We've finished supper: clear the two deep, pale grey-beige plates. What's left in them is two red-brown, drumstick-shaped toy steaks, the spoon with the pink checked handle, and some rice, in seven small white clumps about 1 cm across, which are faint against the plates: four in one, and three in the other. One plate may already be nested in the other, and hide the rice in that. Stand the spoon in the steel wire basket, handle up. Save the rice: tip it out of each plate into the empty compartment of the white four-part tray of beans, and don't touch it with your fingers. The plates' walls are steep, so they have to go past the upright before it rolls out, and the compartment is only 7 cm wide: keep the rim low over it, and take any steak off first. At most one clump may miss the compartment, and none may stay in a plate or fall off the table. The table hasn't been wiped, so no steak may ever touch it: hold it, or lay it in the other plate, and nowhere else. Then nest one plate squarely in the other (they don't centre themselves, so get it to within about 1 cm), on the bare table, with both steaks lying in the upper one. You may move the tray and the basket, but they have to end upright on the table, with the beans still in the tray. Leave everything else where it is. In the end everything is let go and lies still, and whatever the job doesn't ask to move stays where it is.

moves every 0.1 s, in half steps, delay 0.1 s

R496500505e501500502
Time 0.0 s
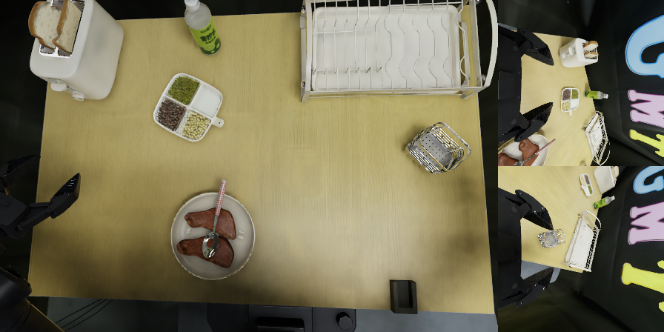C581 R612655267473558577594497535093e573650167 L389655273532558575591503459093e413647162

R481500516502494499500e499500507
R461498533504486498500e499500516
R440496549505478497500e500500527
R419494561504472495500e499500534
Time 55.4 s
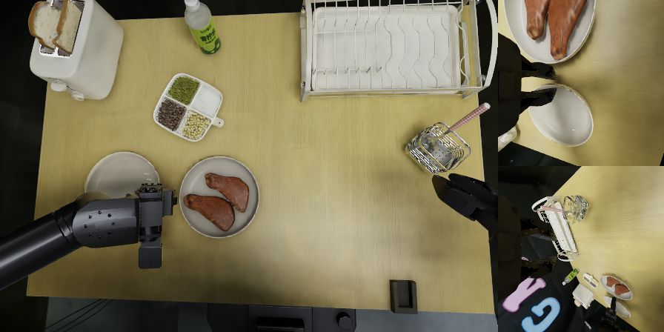C581 R571648260457564564413451492041e625557153 L420709257473595518404473502005e377602207

hold
hold
hold
L500486500
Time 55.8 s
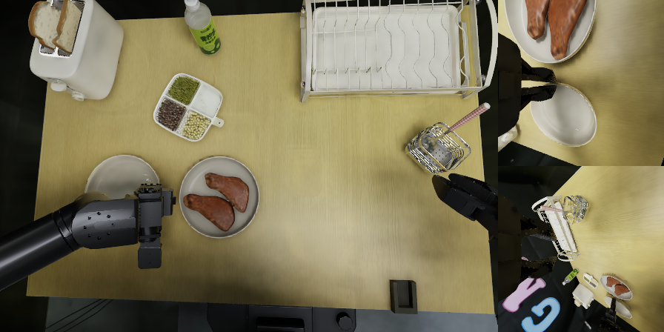C581 R571648260457564564413451492041e625557153 L420709257473595518404473502004e377601207

L500472500
L500464504
L499462507
L500476504
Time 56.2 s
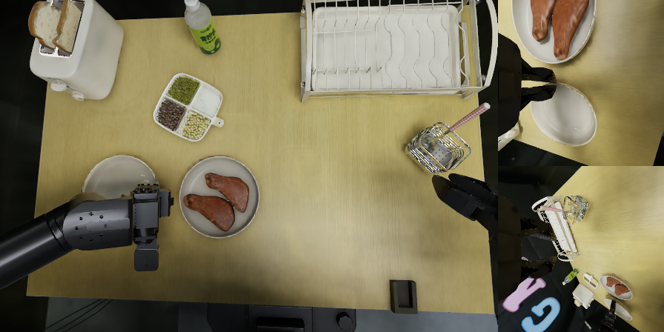C581 R571648260457564564413451492041e625557153 L420704256474595517404473502004e376600206

L499488507
L499496503
L497496504
L497498504
L499498503
L499498503
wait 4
L521458514507504487497
L541414528514510475497
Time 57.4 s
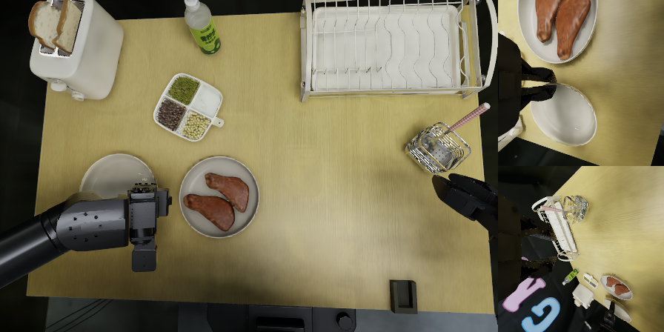C581 R571648260457564564413451492041e625557153 L422700257477595520403476503004e374597204

L556408548521512467497
L563424553522512464497
L565446552517510471497
L564458555513510478497
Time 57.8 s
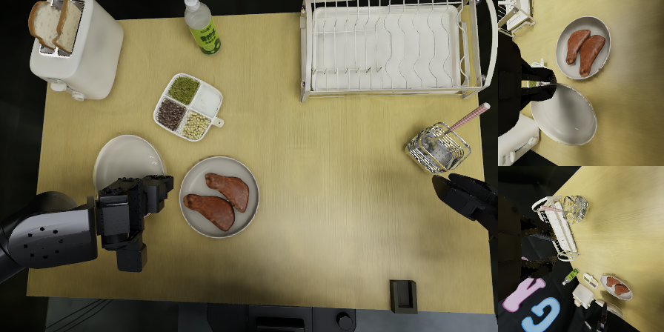C581 R571648260457564564413451492041e625557153 L434684267502594534400498509004e372591201

L579464563509512482497
L586462571508512485497
L595460577507512483497
L593462576506512486497
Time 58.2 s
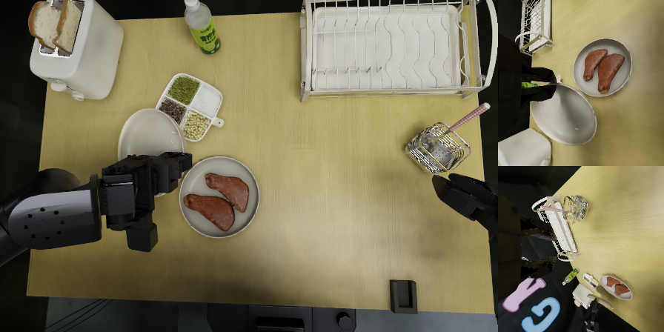C581 R571648260457564564413451492041e625557153 L451677281516591538402510517004e376593209

L594464578508512485497
L595464577507512483497
L590468575505512484497
L588468576506512481497e555518555
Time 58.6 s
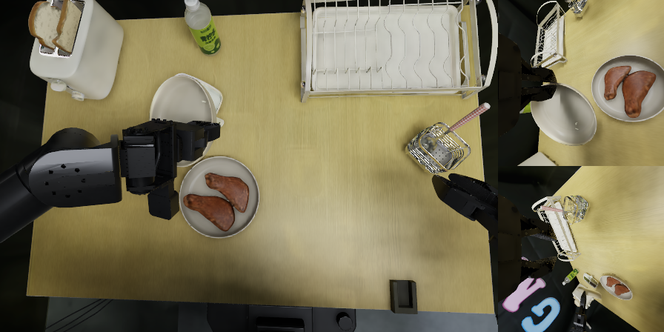C581 R571648260457564564413451492041e625557153 L469670296529587540406520526004e384595221

L573470568507512474497e536518531
L561472559508510467497
L538480548509508464497
L529484539509506460497
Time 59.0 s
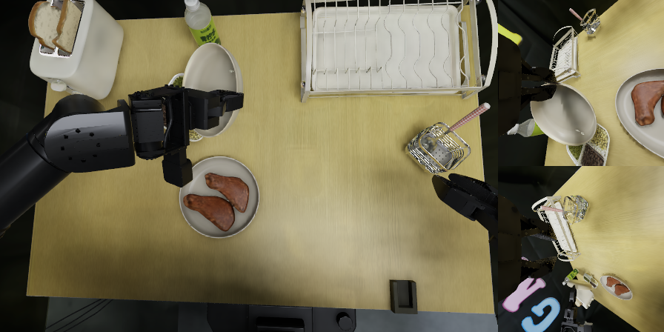C581 R571648260457564564413451492041e625557153 L483663309552574542415538536004e389598225

L504496525508504458497
L487502514508502458497
L484510504503500479497
L492510497
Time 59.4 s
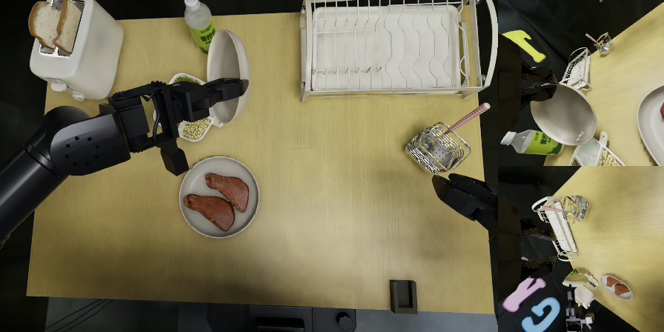C581 R571648260457564564413451492041e625557153 L482663312569557545428556541004e387602221

L504498498
L504498498
L504498498
L504498498
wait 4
L478490496503500483497
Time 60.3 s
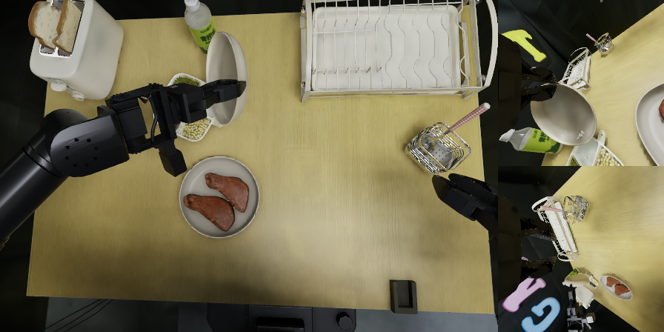C581 R571648260457564564413451492041e625557153 L482663312569557544428556541004e385602219

L455482491506500468497
L427492493507496465497
L427494490507496465497
L433498492505496470497
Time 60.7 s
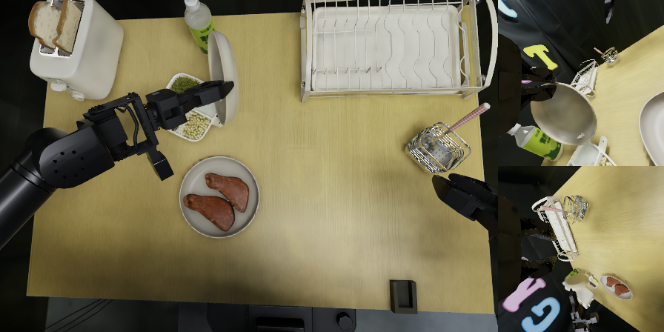C581 R571648260457564564413451492041e625557153 L473657310582533546446571545004e381603213

L440500492503498476497
L445498494505498475497
L445500494505498475497
L446506491503498476497
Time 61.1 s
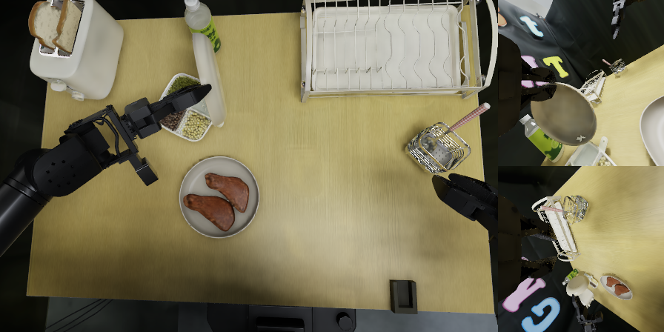C581 R571648260457564564413451492041e625557153 L463655308587514547461579548004e379605208

L447508493503498476497
L449510492503498476497
L451512491503498476497
L451516491505498475497
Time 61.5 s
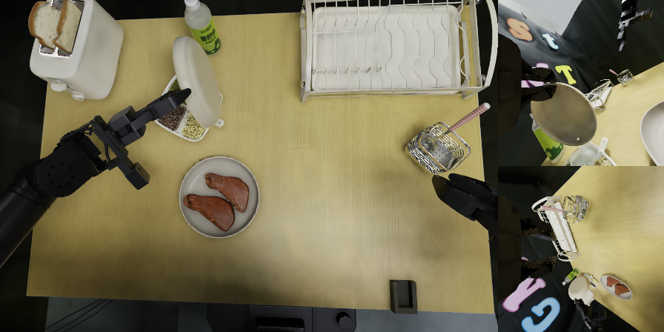C581 R571648260457564564413451492041e625557153 L453655306588495547477583551004e381610207

L453518491504498473497
L453522492502498474497
L455524491503498476497
L473518496501498488497
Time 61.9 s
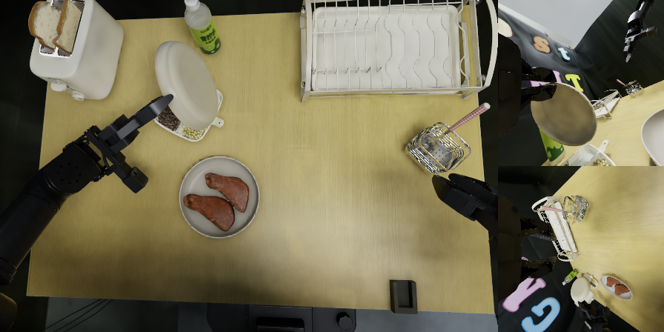C581 R571648260457564564413451492041e625557153 L443657304585475547493583555004e385615209

L493514499
hold
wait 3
L506482499496500513497
L513462500494500528497
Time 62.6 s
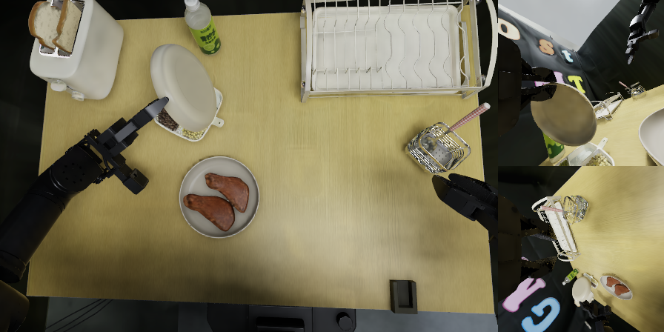C581 R571648260457564564413451492041e625557153 L443659304585480549490585552004e384614208

L510444493496504540497
L509448487493508548497
L501462475492510556497
L493474468492510560497
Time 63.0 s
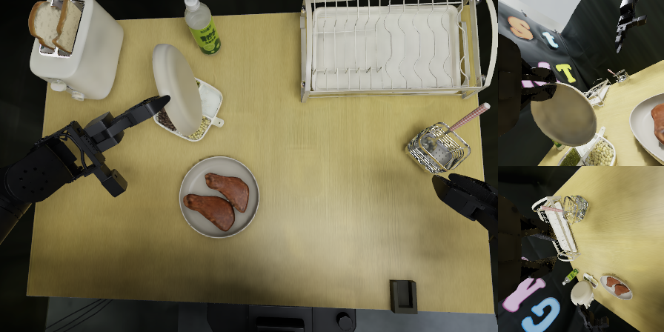C581 R571648260457564564413451492041e625557153 L445652302588515545462580547004e374599201

L482494455493510562497
L475502447496512563497
L466522439496512563497
L460530435498512562497
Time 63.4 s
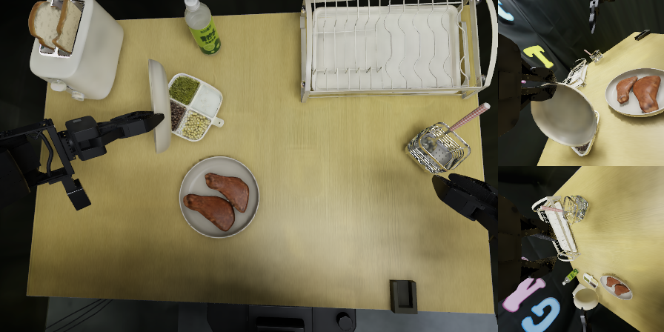C581 R571648260457564564413451492041e625557153 L439656291574556537433557547004e369587195

L455548429498512562497
L454556427498514562497
L455566424499512559497
L456570428501512555497
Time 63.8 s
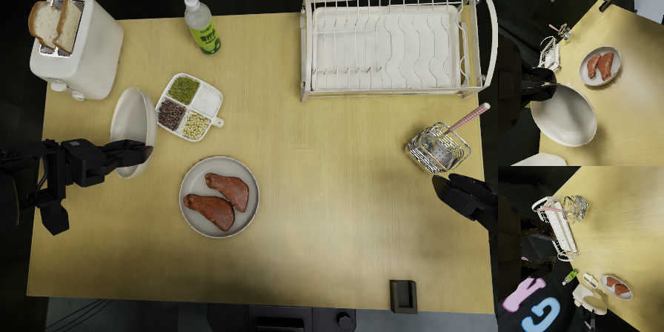C581 R571648260457564564413451492041e625557153 L428668276543585531418523552004e367583191

L456582428500512554497
L457588430500512552497
L465592435499512547497
L472594440499512546497
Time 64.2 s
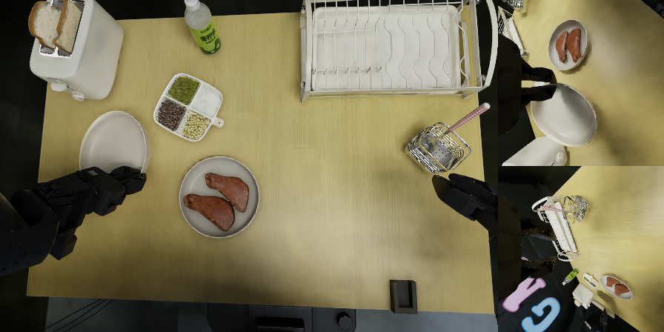C581 R571648260457564564413451492041e625557153 L418685264510595530419490558004e368586191

L478592448499514538497
L483588457500514531497
L489576470499508516497
L497566481497506504497
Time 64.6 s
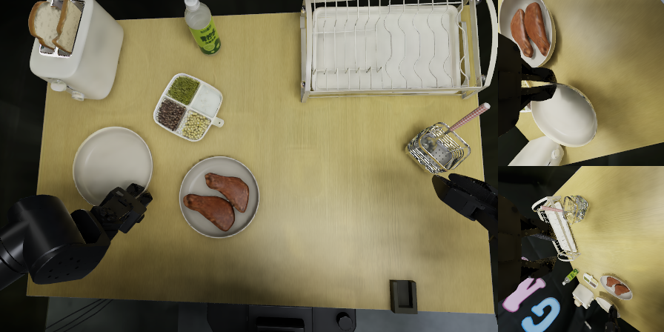C581 R571648260457564564413451492041e625557153 L414702256491595531429472564004e370593196

L496544493
L499530494
L501516497
L499506498
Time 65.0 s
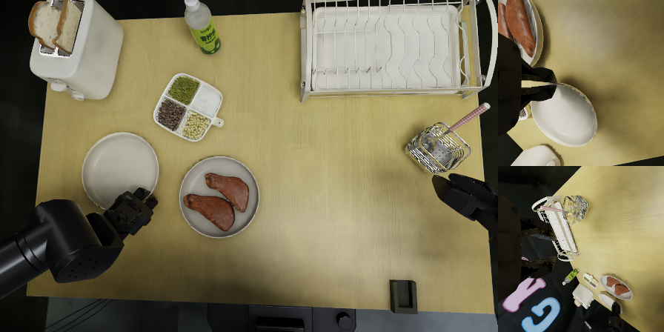C581 R571648260457564564413451492041e625557153 L413709255491595531429472565004e371596197

L499502498500500500525
L500502500500500500525
L500502500500500500520
L499502498500500500508
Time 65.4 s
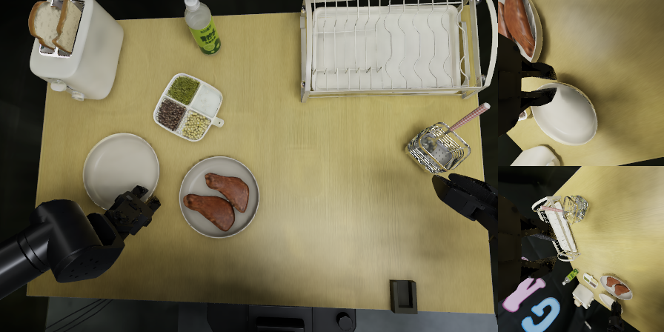C581 R571648260457564564413451492041e625557153 L413709256491595531429472565025e371596197

hold
hold
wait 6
L502472490
L504444482
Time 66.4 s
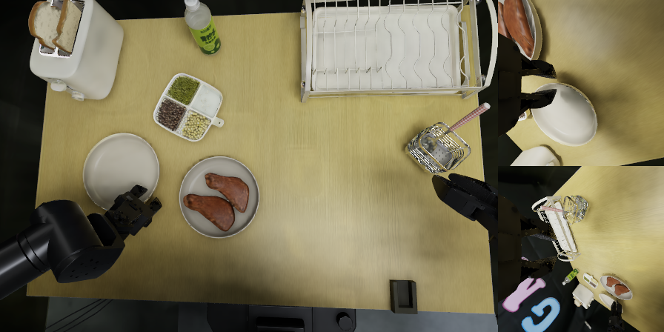C581 R571648260457564564413451492041e625557153 L413708254491595530429473565027e371595196

L512430492495494494500
L518432500487488488500
L532448528479478481500
L544466547471470474500
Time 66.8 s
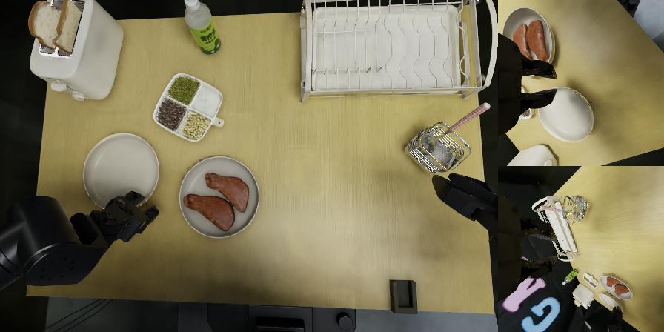C581 R571648260457564564413451492041e625557153 L418696250497598518422487561027e371592198

L554476562471468470500
L551480561470470473500
L550490553472472476500
L552498550475474477500
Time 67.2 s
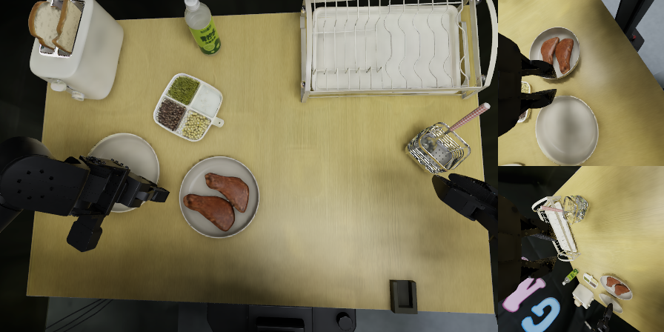C581 R571648260457564564413451492041e625557153 L429692260516599496411517542027e377596210

L529502530486486487500
L507502514496496497500
hold
hold
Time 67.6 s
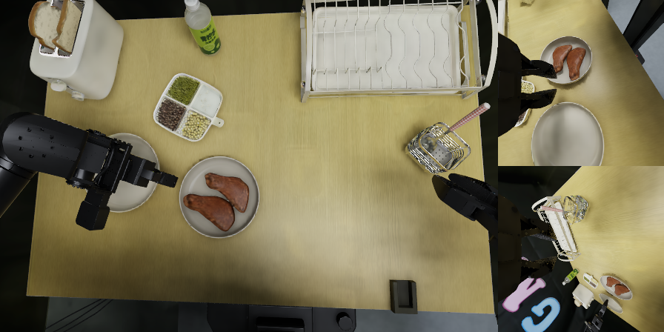C581 R571648260457564564413451492041e625557153 L433693264523597491409524535027e381598216

hold
hold
L508524498
L513552495
L516558487
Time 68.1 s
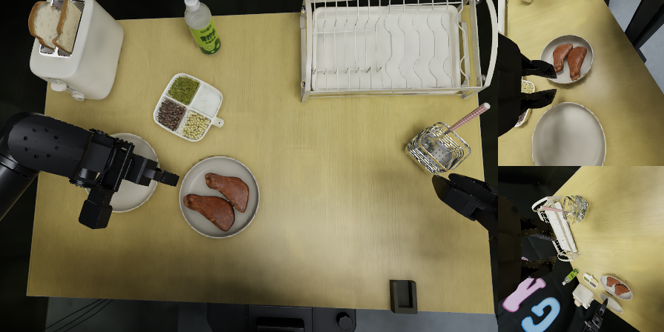C581 R571648260457564564413451492041e625557153 L434697264522597492409524535027e382599217

L514546488
L510534493
L508528494
L507526496
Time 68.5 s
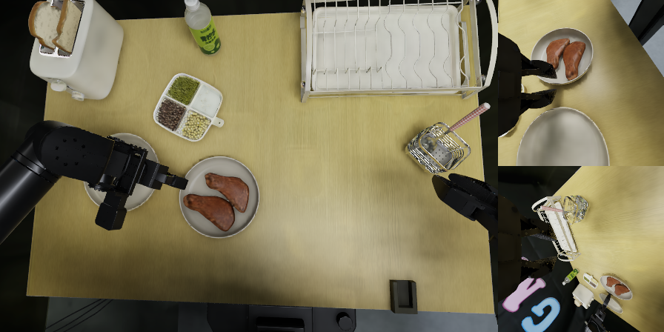C581 R571648260457564564413451492041e625557153 L436705263522597492409524535027e384603217

L507526496
L504516495
L501506497
L500500500500500500473
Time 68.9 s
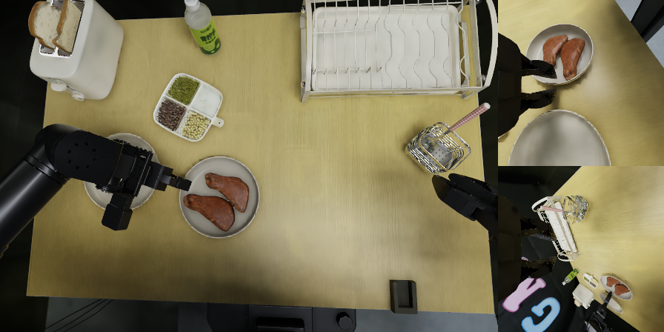C581 R571648260457564564413451492041e625557153 L436708262522597491409524535027e385604217

L500500500500500500473
L502500499500500500481
L503500501499500498495
L503500501499500498495
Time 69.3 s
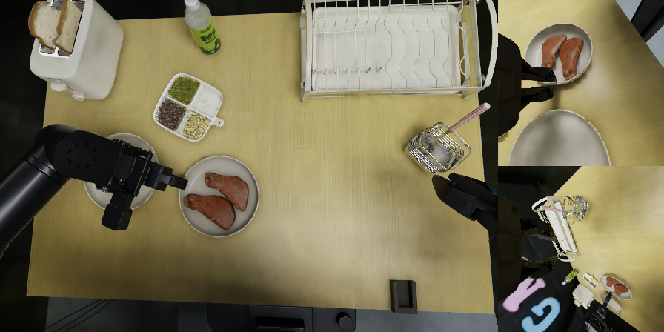C581 R571648260457564564413451492041e625557153 L436708262522597491409524535006e385604217

L500500500500500500495
L500482500
L500466500
L500456504
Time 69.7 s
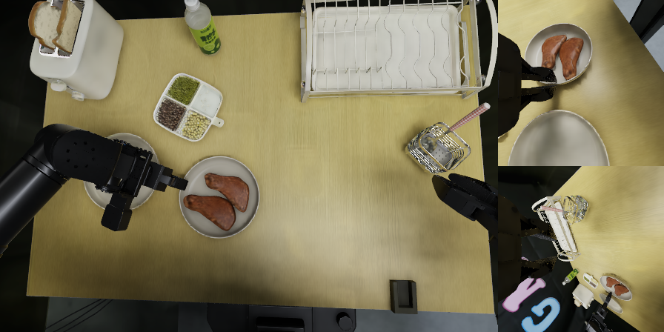C581 R571648260457564564413451492041e625557153 L437706261522597490410524535006e384604217

L499454507
L500472504
L498488505
hold
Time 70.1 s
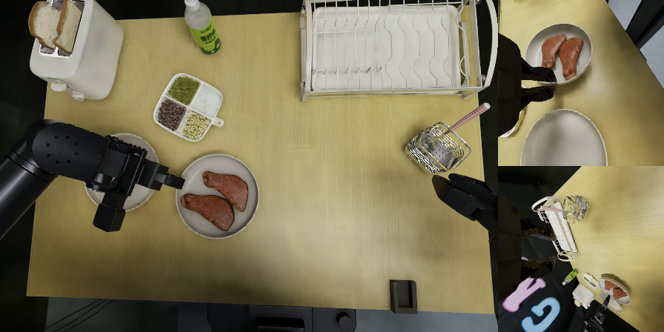C581 R571648260457564564413451492041e625557153 L437700262522597491410524535006e382601216

hold
L458478501502488499495
L420460501500478500495
L387462508501474502495
L385472512501476502495
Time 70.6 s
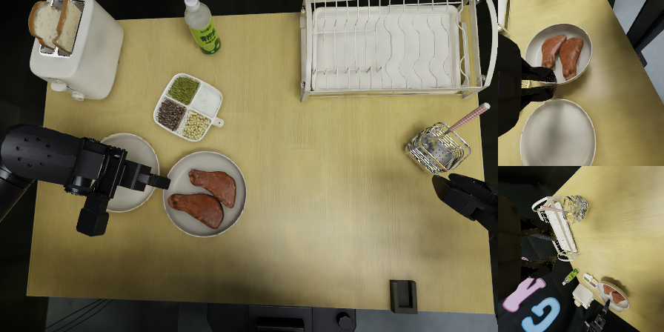C581 R571648260457564564413451492041e625557153 L424695262523597493406524525006e378597211

L380480512501476502495
L383482513501476502495
L380484512501478502495
L381488513503478501495
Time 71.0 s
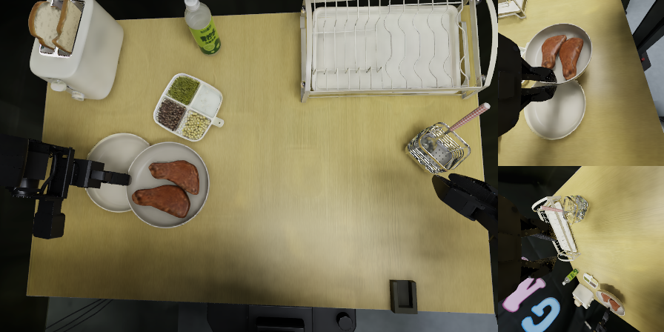C581 R571648260457564564413451492041e625557153 L400692264523597497403523510006e373592205

L382492511500476500495
L382496511500476500495
L387510508501472502495
L394526503500468500495
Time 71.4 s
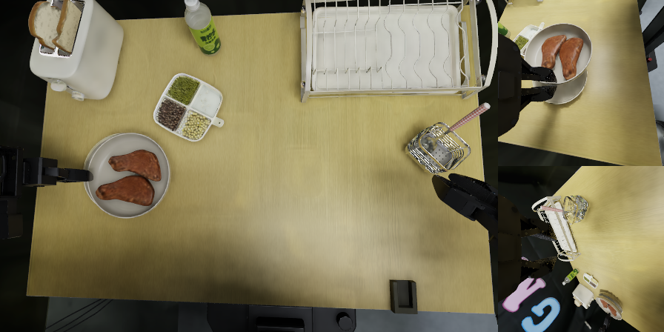C581 R571648260457564564413451492041e625557153 L376692266522597502403523493006e372590204

L438520498500480500495
L480508497498494501495
L505500502
L501500502
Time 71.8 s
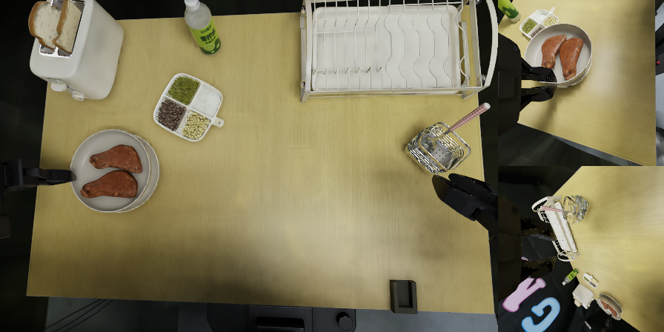C581 R571648260457564564413451492041e625557153 L368694266522598503404522485006e373591205

hold
hold
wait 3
L500514500
L499530498
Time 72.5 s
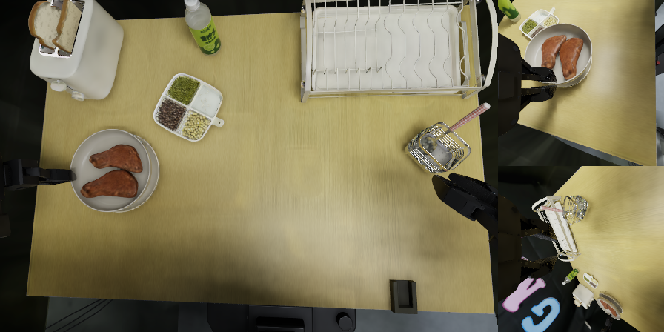C581 R571648260457564564413451492041e625557153 L368695266522597504404523485006e373592205

L500536496
L499532494
L501524497
L499520498
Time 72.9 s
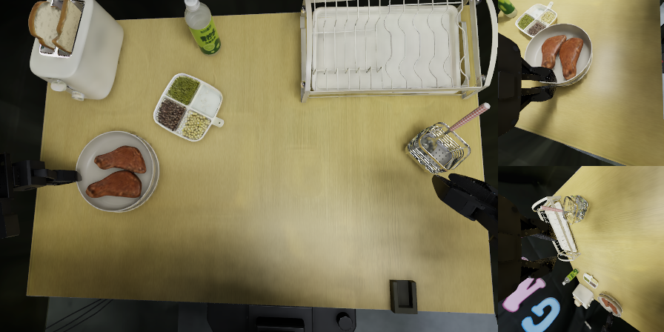C581 R571648260457564564413451492041e625557153 L368701266522597503404523485006e374594207

L499512498
L499504498
L500500500500500500523
L500500500500500500523
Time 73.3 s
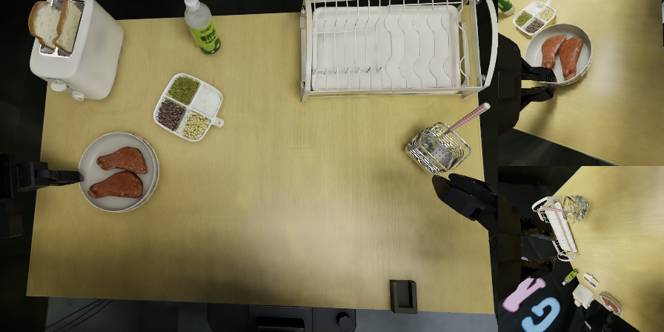C581 R571648260457564564413451492041e625557153 L368702266522597503404523485008e375594207

L499502498501500502519
L499502498501500502507
L496502497
hold
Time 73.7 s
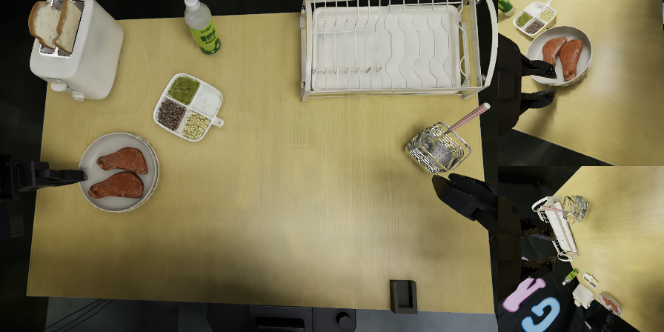C581 R571648260457564564413451492041e625557153 L368702266522597503404522485027e375594207

hold
hold
hold
hold
hold
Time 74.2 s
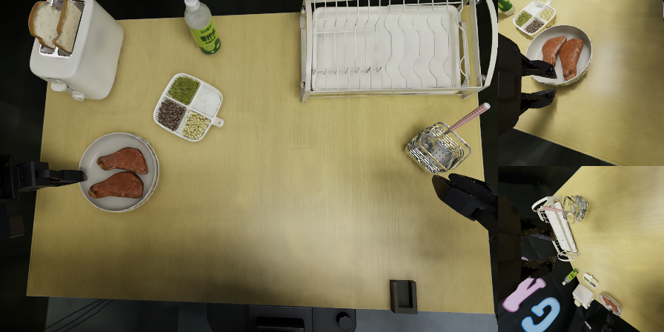C581 R571648260457564564413451492041e625557153 L368702266522598504404522485027e374593206

hold
L493470499
L487440497
L483410502502500499510
L486398503502500499510
L493388508502500499526
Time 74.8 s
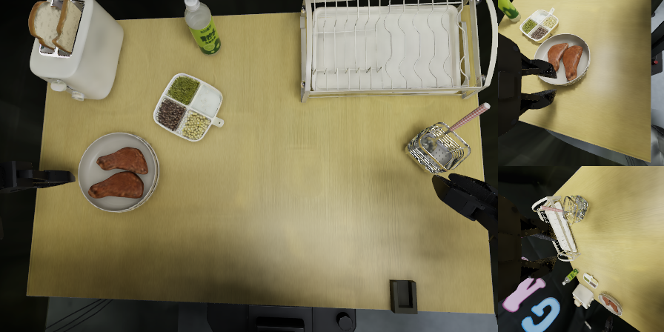C581 R571648260457564564413451492041e625557153 L366687264523597503404523485034e372588204

L497384508503500501522
L501430511503500501515
L500476509503500501506
hold
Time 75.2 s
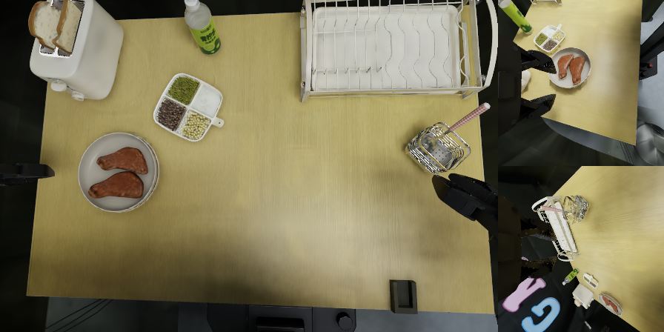C581 R571648260457564564413451492041e625557153 L365673265522598503404522485054e371584202

hold
hold
hold
hold
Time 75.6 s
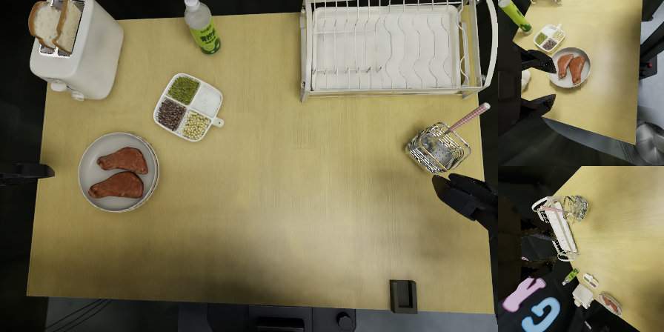C581 R571648260457564564413451492041e625557153 L365673265522598503404522485055e371584202

hold
hold
hold
hold
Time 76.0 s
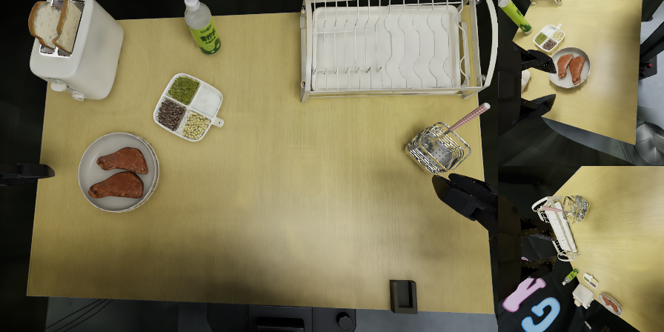C581 R571648260457564564413451492041e625557153 L365673265522598503404522485055e371584202

hold
hold
hold
hold
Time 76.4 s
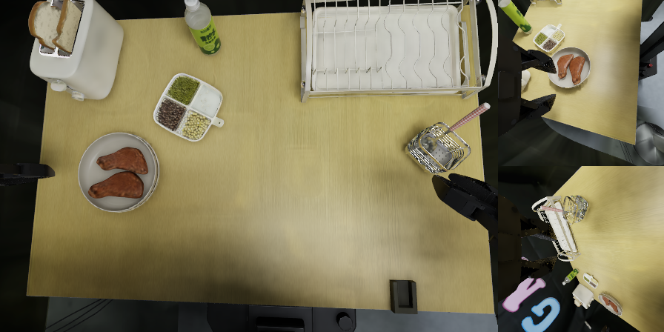C581 R571648260457564564413451492041e625557153 L365673265522598503404522485055e371584202

hold
hold
hold
hold
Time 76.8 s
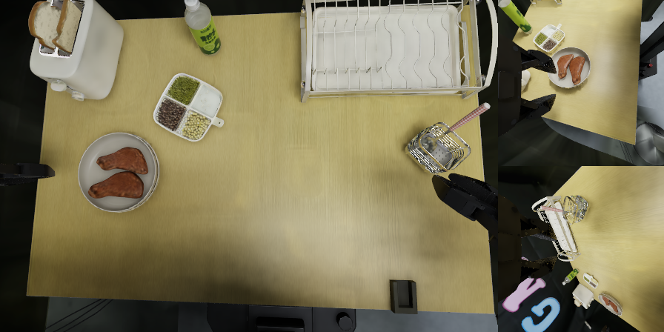C581 R571648260457564564413451492041e625557153 L365673265522598503404522485055e371584202

done
